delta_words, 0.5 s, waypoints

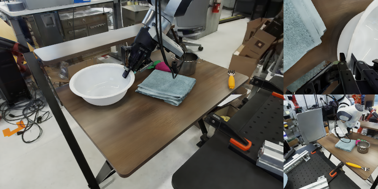R -56 315 545, -52 81 -28, -69 -59 -41, 10. Camera 374, -1 59 81, 100 1 0

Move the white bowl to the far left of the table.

R left 1 down 3 tipnear 2 close 10
